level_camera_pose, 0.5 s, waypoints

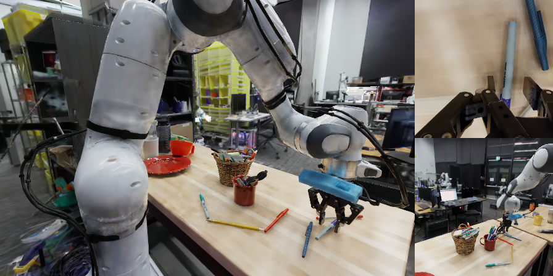R 356 391 510, 0 100 0, -59 0 81, 36. Camera 409, 0 24 97, 100 0 0
R589598378500600500441500581036

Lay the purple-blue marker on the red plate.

R589598378500600500441500581000
